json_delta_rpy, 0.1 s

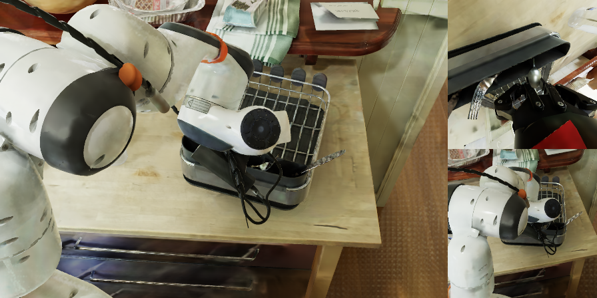R 559 -66 171, 52 35 -78, 6 90 44, 32. Camera -130 -340 1050, 57 25 -78, 40 -92 0

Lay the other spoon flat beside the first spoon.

{"arm": {"position": {"x": 0.4, "y": -0.5, "z": 6.8}, "grip": 0.00}}
